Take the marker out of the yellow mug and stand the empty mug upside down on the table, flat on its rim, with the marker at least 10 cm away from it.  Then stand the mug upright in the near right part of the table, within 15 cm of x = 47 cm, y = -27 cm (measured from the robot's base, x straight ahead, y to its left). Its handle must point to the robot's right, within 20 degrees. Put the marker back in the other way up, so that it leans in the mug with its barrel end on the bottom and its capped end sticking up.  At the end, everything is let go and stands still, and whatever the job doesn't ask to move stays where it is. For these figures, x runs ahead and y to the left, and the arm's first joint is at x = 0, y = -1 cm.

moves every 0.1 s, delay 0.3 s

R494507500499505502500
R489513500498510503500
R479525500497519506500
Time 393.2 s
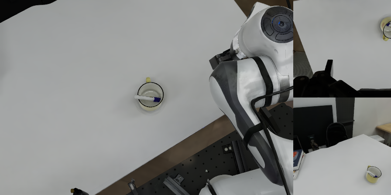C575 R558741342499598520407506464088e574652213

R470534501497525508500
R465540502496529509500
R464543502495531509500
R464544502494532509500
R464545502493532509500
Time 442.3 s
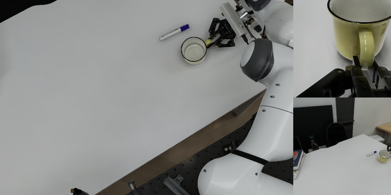C575 R561852398435568468453497588018e586729329

R503507499
hold
R501498501
R501497501
R501497501
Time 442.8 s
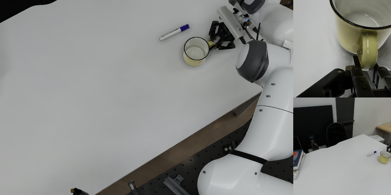C575 R563858397440573466451500587018e584731330

R500497501500501501530
R500497500500501501530
R500497500500501501530
R499497500500501501521
R499497500500500501512
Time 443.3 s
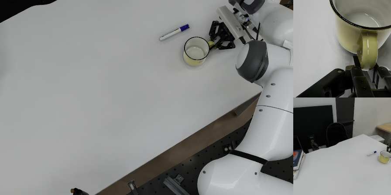C575 R563858398441573466451500587022e584731330

R499497500
R498497500
R498497499
R498498499
R498498499
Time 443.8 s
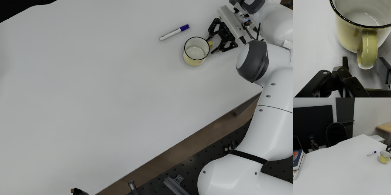C575 R563858398441573467451500587048e585731330

R498498499
R498498499
R498498499
R503492502
R508486504
R510474514501500499500
R510465524502501496500
R492464537505501490500
R474467546507501485500
R457477552509501480500
R448488554510501477500
R456499543508501478500
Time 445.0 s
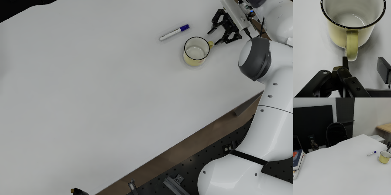C575 R565848406442576470453498588048e583727330

R470505533507501481500
R490508521505501487500
R505507513503501491500
R512506508502501494500
R513506507502501495500
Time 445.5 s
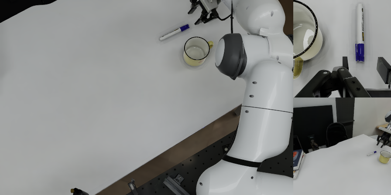C575 R546842423458588479454499589048e569721334

R508506506502501496500
R506506505501500497500
R503505504501500497500
R501505503
R500505503
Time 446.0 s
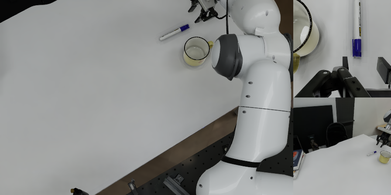C575 R548843425462590481455500589048e567722334

R499504502
R499502501
hold
hold
hold
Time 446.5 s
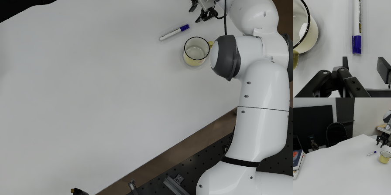C575 R548844425464591481454500589048e567723334

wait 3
R494513496
R489524493500501501500
R486532492
R484532493
R485527495
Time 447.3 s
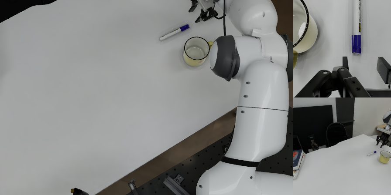C575 R548845425464592481454500589048e566724334

R486521498
R488515501
R490512502501502502500
R491510502
R491509502
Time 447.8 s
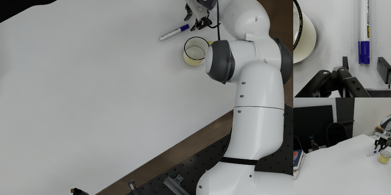C575 R545856422465592481454501589048e565729334

R491508501
R490508501
R490507502
R491505502
R492502503
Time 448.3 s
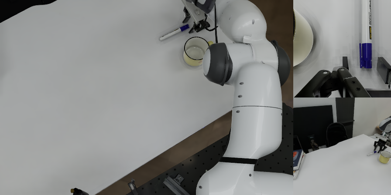C575 R543860421466592481455501589048e564732333

R493501503
R493500503
R493499503
R494500502
R496500501
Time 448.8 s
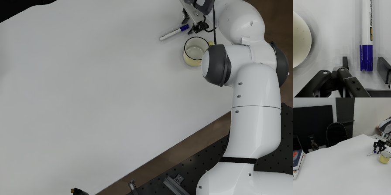C575 R543861421466592481455501589048e563734333

R498500501
hold
hold
hold
R501499499500500500460
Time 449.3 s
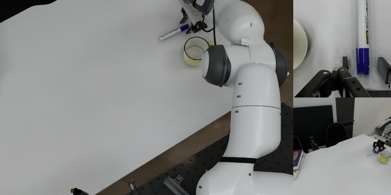C575 R541861422464592482456500590048e563735333

R501499499500500500460
R500499499500500500460
R500500499500500500465
R500500499499500500475
R500500498499500500483
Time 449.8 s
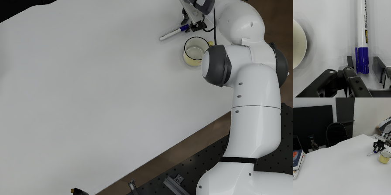C575 R541861422463591483456500590030e563735333

R500500498499500500484
R500500498499500500484
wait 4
R500490498
R500481498
R505462494501498497490
R510445489503497495490
R520431480506495491490
R529424469508493487490
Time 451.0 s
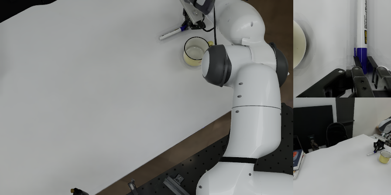C575 R541860422463591483456499590016e563732333

R539425455509491483490
R544432436507489480490
R547448415505487477490
R548463400504487475490
R542480401502488477490
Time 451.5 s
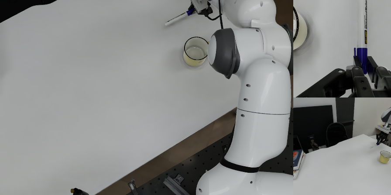C575 R547835429472596496454490588016e563707332

R536488408501489480490
R524491435501492486490
R514486465502495492490
R507484485503497495490
R505484494503498496490
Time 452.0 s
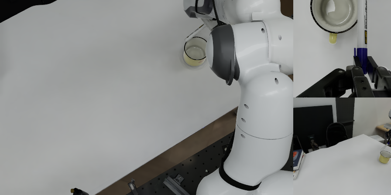C575 R561824408497600500442498582016e558680323

R505487498503498497490
R504489498503498497490
R503490499502499498490
R502493498
R501496499
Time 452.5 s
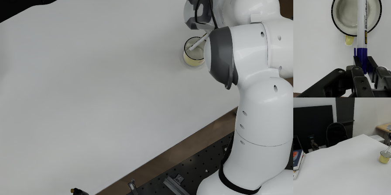C575 R563822402501600500440500580016e556675319

hold
hold
R500502501
R500502502
R500502502
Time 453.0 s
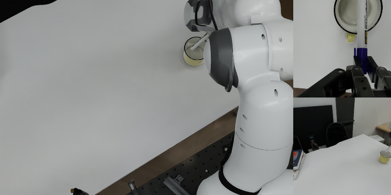C575 R564820401502600502440500580016e556673318

R500502502
R500502502
R500502502
R500502502
R500502502
R500502502
R500502502
R500502502
R500502502
R500501502
R500501502
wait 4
